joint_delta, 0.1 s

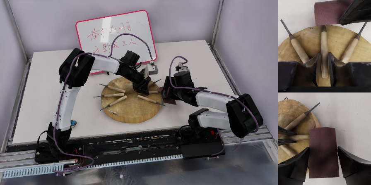R joints 25 39 10 -2 13 30, 237 -215 79, 85 15 -50, -2 -95 -32, 66. L joints -48 119 81 -13 33 32, 277 -116 64, -6 -77 -64, -100 5 2, 15. Camera -739 62 1041, 72 -10 -69, -13 -99 0

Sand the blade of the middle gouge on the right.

R451610499662468458480 L497516490471492502485
